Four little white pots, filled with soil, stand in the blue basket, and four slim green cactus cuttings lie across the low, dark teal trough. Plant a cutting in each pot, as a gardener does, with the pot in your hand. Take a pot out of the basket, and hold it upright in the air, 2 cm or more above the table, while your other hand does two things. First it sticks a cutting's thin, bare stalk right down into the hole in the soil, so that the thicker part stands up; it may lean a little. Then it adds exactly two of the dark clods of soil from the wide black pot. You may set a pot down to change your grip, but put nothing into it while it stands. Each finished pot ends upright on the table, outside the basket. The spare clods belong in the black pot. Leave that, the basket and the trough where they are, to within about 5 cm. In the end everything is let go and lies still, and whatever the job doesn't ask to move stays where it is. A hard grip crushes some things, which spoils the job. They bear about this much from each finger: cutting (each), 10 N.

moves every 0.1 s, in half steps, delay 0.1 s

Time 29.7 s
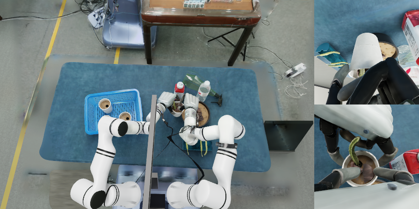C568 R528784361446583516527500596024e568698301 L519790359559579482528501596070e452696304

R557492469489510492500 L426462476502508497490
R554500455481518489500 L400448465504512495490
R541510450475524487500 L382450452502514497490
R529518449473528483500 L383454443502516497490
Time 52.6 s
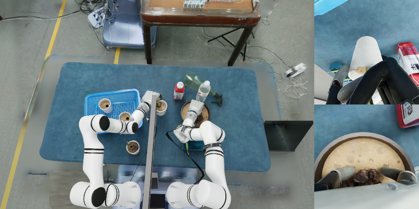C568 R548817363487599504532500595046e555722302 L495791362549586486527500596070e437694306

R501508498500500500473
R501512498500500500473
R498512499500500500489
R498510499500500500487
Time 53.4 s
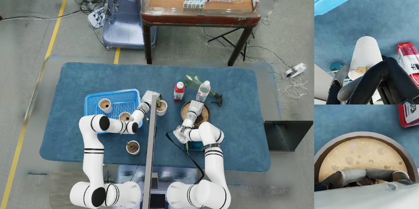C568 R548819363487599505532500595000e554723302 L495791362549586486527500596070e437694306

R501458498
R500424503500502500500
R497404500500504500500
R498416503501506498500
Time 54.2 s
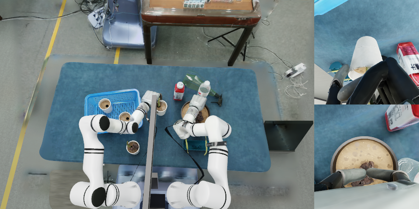C568 R548799363488599505535500594000e558708304 L495791362549586486527500596070e437694306

hold
R497526498499498502521
R496550499499496502521
R497558498500496500533
R497552500500496500523
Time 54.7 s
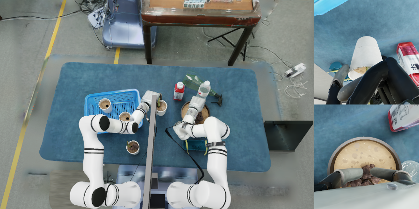C568 R547805363487599505534500594018e557711304 L495791362549586486527500596070e437694306

R500530500500496500513
R503510500
R502500501
hold
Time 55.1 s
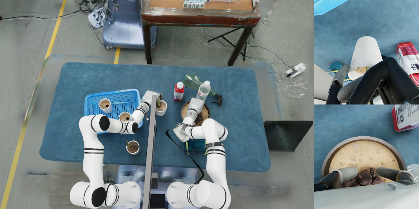C568 R547810363487599504532500595032e556716303 L495791362549586486527500596070e437694306

hold
R500506500
R500512500
R500516500
R500516500
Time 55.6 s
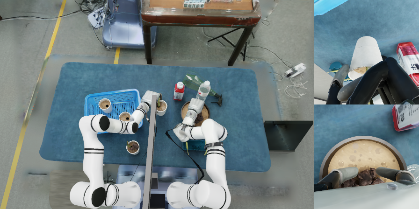C568 R547811363487599505532500595032e556717303 L495791362549586486527500596070e437694306

R500516500
R500516500
R500516500
R498516499
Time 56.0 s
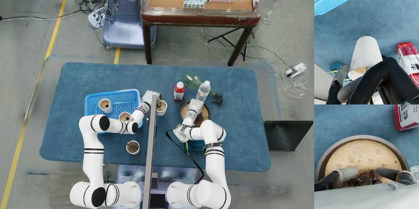C568 R547814363487599505532500595032e555719303 L495791362549586486527500596070e437694306

R498516499
R500512500
R501504498
hold
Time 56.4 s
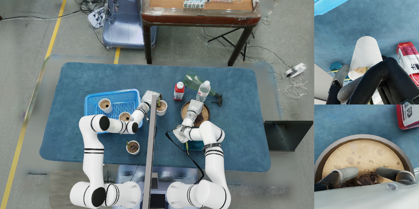C568 R547817363487599505532500595032e555722302 L495791362549586486527500596070e437694306

hold
hold
R510500497
R519500494
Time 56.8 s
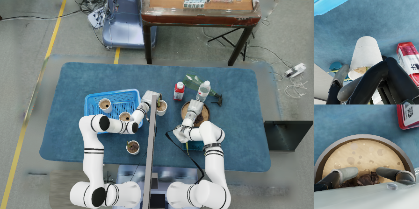C568 R547817363487599504532500595032e555722302 L495791362549586486527500596070e437694306

R525500493
R522500494
R512504497500500500486
R504508498498500499486
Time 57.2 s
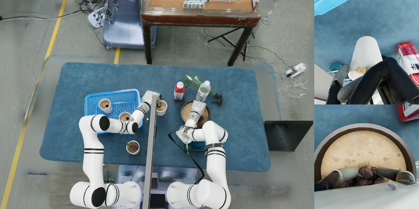C568 R551817362487599505532500595032e558721302 L495791362549586486527500596070e437694306

R500510500500500500481
R500512497500500500488
R500510497500500500488
R498508499500500500493
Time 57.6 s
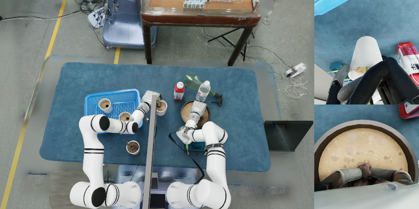C568 R552819361487599505532500595007e558722302 L495791362549586486527500596070e437694306

R500506500
R498504499
R500482497
R500462497
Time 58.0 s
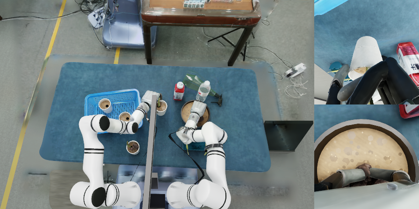C568 R552819361487599505532500595001e558722302 L495791362549586486527500596070e437694306

R499424502500504500500
R498402503
R496416505500504500500
R497444500500504500500
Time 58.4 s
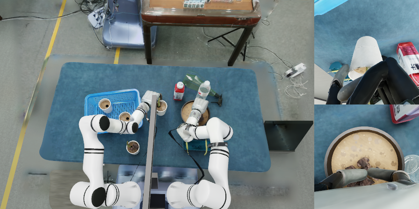C568 R552806361487599504534500594001e560712303 L495791362549586486527500596070e437694306

R494476498
R497492500
hold
hold
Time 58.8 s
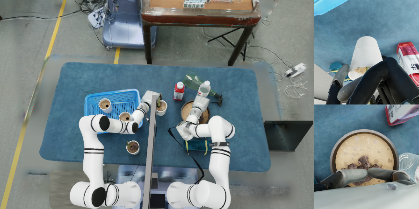C568 R552799361487599505536500593001e560708304 L495791362549586486527500596070e437694306

R494512501499514502514
R490524500499528502510
R478542499499548504526
R476554500499564504523
R475546497496552505522
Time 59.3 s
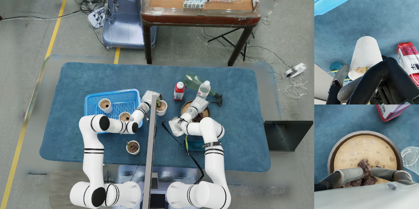C568 R551804362488599507553500585014e553714304 L495791362549586486527500596070e437694306

R482530497499536504513
R494512501500518503508
R494506498
hold
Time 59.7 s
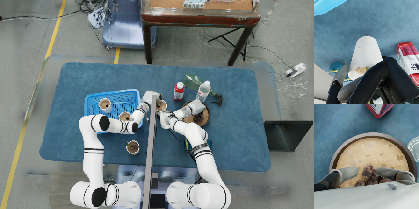C568 R548811361487599510574503567032e538724302 L495791362549586486527500596070e437694306

hold
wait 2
R498506499
R498512499
R500516500
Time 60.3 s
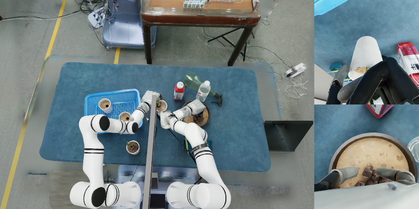C568 R547811361487599510574503567032e537725302 L495791362549586486527500596070e437694306

R502516501
R502514501
R501514498
R503514500
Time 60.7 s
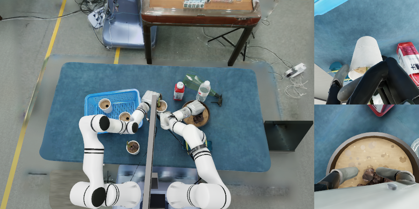C568 R547814362487599510574503567032e536727301 L495791362549586486527500596070e437694306

R503516500
R503516500
R501510498
hold
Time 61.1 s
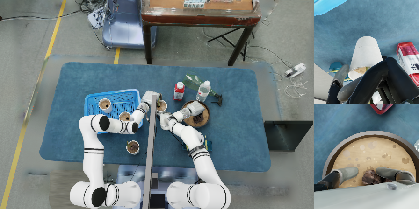C568 R547817361487599509574504567032e535729299 L495791362549586486527500596070e437694306

hold
hold
R509500494
R514500488
R513502489501500498487
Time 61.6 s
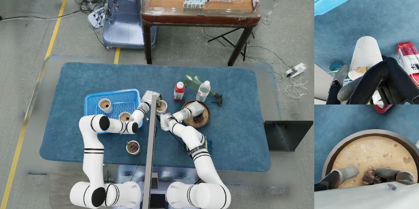C568 R548817361487599509574504567032e535730299 L495791362549586486527500596070e437694306

R508506496501500498487
R504510498500500500481
R501512498500500500486
R500510500500500500487
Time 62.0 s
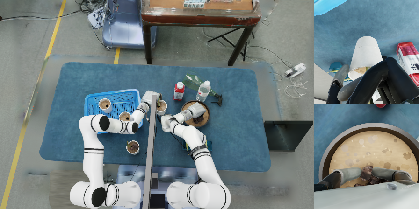C568 R549818360487599510574503567016e537730300 L495791362549586486527500596070e437694306

R500508500500500500494
R498506499499500502495
R497506498499500502495
R497490498499500502495
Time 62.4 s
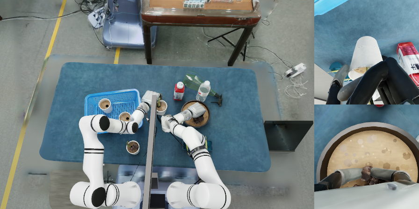C568 R549819360488599510574502567010e537730299 L495791362549586486527500596070e437694306

R498474496
R501444498500486500495
R503424500500472500495
R507424500501458498495
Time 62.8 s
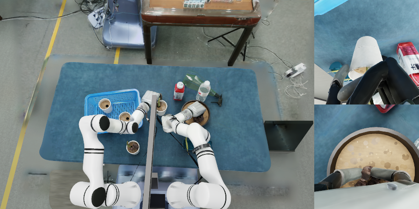C568 R548812359486599509569503572010e543724302 L495791362549586486527500596071e437694306

R507436500500450500495
R506460499498462499495
R504472501500476500500
R497490498500488500500
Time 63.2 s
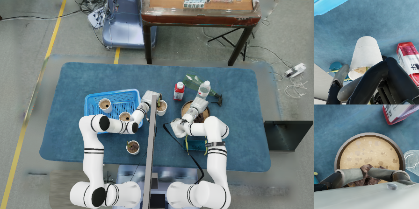C568 R549800360485599505546503589003e557710304 L495791362549586486527500596071e437694306

R503496500
hold
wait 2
R494492495502498504500
R487484493504496508500
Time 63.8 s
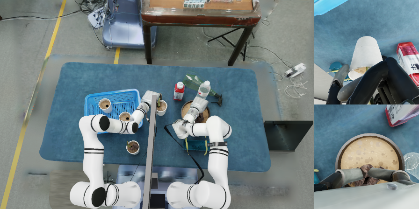C568 R549799360484599505543503590003e559708304 L495791362549586486527500596071e437694306

R474464489512494518500 L516500499
R459450485517490527500 L532500496
R450438481517484534500 L565500492
R446430479516482539500 L585500492
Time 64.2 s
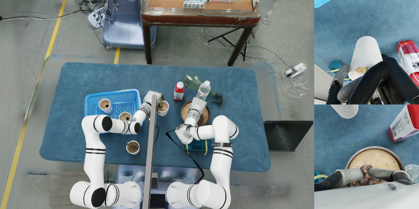C568 R543793357472595511539501592003e564704303 L497791362549586486527500596071e439694306

R449442485513484534500 L596498490
R450462491509488526500 L591498489498502499490
R450490501504492515500 L569500490
R451510507503496507500 L546500491
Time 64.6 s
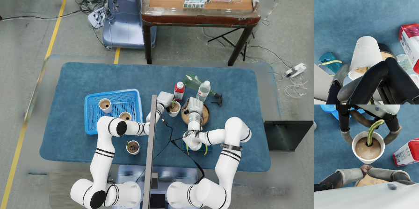C568 R532782354448584515528500596003e573700299 L516791360549586486528500596071e454696303

R460516508 L520500497
R473512507 L508498499
R488506506
R496502502
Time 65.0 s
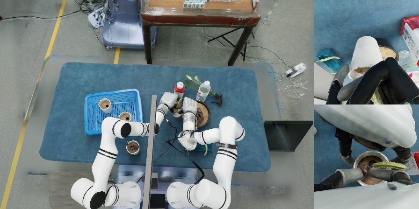C568 R525785355446583515527500596003e569703301 L520791359549586486528500596071e458697302

hold
hold
hold
R500498503500500500531
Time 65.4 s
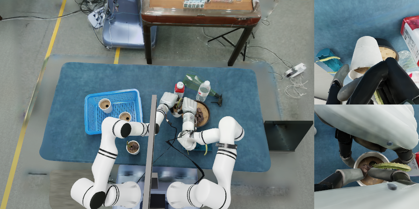C568 R524785355446583515527500596003e569704301 L520791359549586486528500596071e458697302

R500498503500500500531
R499498502500500500520
R500500500500500500505
hold
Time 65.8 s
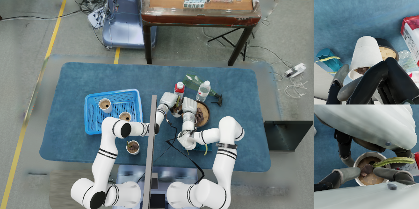C568 R524785356446583515527500596024e569703301 L520791359549586486528500596071e457697302

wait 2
R519492494 L484500501
R540484489 L468500504
R575510505488514486506 L434502509
R594538523475526477506 L413500511
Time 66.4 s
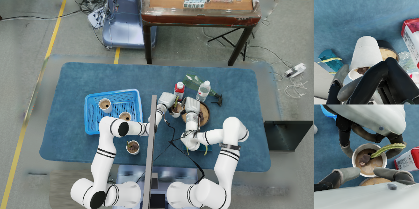C568 R530784355448584514529501596024e571702300 L516791359550585485528501596071e454696303

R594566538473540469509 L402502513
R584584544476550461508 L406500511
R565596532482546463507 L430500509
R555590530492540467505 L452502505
